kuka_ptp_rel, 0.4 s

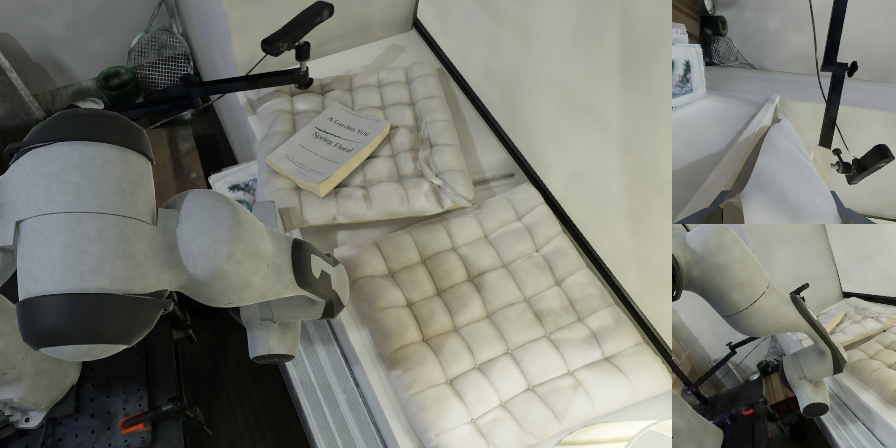R joints -25 46 22 -132 90 109 133, 439 187 51, 18 98 -7, -10 9 99, 32. Camera 419 -383 938, 12 51 -85, 97 -23 0

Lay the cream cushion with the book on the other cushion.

PTP_REL {A1 -2.28, A2 -0.37, A3 -3.33, A4 2.07, A5 -5.06, A6 -3.21, A7 2.99}
GRIP(0.0)
